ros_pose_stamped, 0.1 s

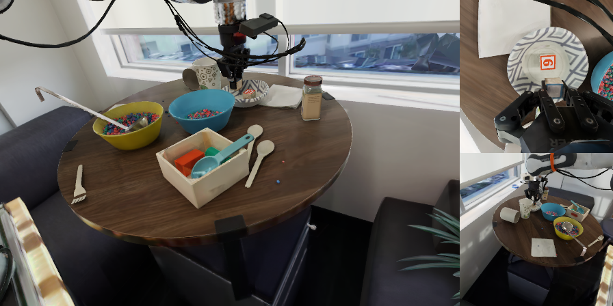R 739 -42 58, -3 0 -100, -98 -18 3, 29. Camera 227 -583 354, 51 62 -60, 71 -70 -11
pose: {position: {x: 0.7394, y: -0.0420, z: 0.0577}, orientation: {x: 0.767, y: -0.641, z: -0.012, w: 0.008}}
gripper: {position: 0.0293}

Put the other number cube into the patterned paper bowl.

pose: {position: {x: 0.7454, y: -0.0424, z: 0.0397}, orientation: {x: 0.768, y: -0.641, z: 0.001, w: 0.000}}
gripper: {position: 0.0001}
